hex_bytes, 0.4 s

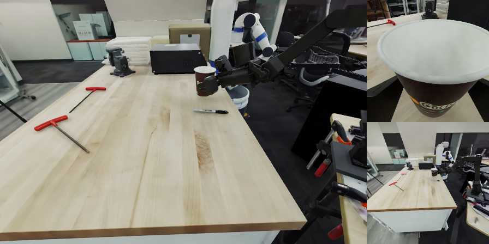R 90 248 661, -73 36 58, 63 0 78, 74. Camera 334, -1 56 83, 100 1 0

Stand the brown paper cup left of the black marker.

7F470A7C386B7F57D31E3
